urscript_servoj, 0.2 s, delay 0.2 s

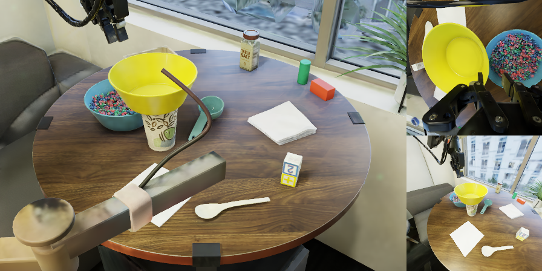R joints 16 15 8 -81 -23 88 22, 599 142 222, 1 -38 -92, -2 92 -38, 36. Camera 145 -543 583, 57 55 -61, 70 -72 0
servoj([0.2744, 0.2684, 0.1423, -1.4065, -0.4080, 1.5338, 0.3844])
rq_move(150)

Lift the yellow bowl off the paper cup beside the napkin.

servoj([0.2898, 0.3026, 0.1410, -1.3520, -0.4297, 1.4915, 0.4016])
rq_move(149)
